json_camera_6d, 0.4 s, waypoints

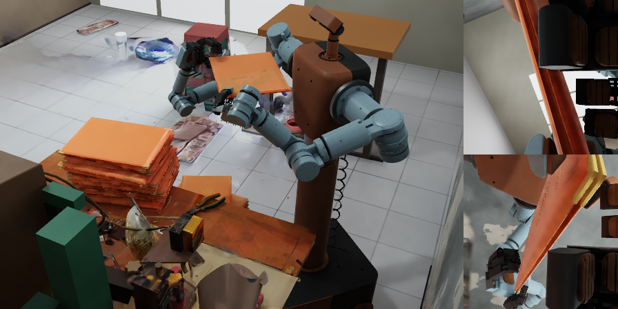R -60 -368 1977, 70 59 -41, -2 58 81, 50, tips -73 -71 110, -83 -130 118, -61 -145 116, -14 -81 62, 5 -92 53. L 1 -211 1756, 13 -93 34, 19 36 91, 27, tips -71 78 104, -74 120 110, -47 118 104, -12 81 59, 8 92 53. Camera 1221, 0 -83 -56
{"right": {"position": [-0.060, -0.368, 1.977], "rotation": [-0.718, 0.557, -0.417, -0.020, 0.582, 0.813], "gripper": 0.050, "thumb": [-0.073, -0.071, 0.110], "index": [-0.083, -0.130, 0.118], "middle": [-0.061, -0.145, 0.116], "ring": [-0.014, -0.081, 0.062], "little": [0.005, -0.092, 0.053]}, "left": {"position": [0.001, -0.211, 1.756], "rotation": [0.972, 0.058, -0.230, 0.195, 0.358, 0.913], "gripper": 0.027, "thumb": [-0.071, 0.078, 0.104], "index": [-0.074, 0.120, 0.110], "middle": [-0.047, 0.118, 0.104], "ring": [-0.012, 0.081, 0.059], "little": [0.008, 0.092, 0.053]}}

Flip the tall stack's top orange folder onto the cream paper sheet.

{"right": {"position": [-0.045, -0.357, 1.960], "rotation": [-0.715, 0.561, -0.418, -0.020, 0.580, 0.814], "gripper": 0.043, "thumb": [-0.073, -0.072, 0.109], "index": [-0.081, -0.127, 0.117], "middle": [-0.060, -0.142, 0.115], "ring": [-0.014, -0.081, 0.062], "little": [0.005, -0.092, 0.053]}, "left": {"position": [0.001, -0.212, 1.756], "rotation": [0.972, 0.057, -0.229, 0.194, 0.358, 0.913], "gripper": 0.000, "thumb": [-0.071, 0.078, 0.104], "index": [-0.074, 0.121, 0.111], "middle": [-0.047, 0.118, 0.104], "ring": [-0.012, 0.081, 0.059], "little": [0.008, 0.092, 0.053]}}
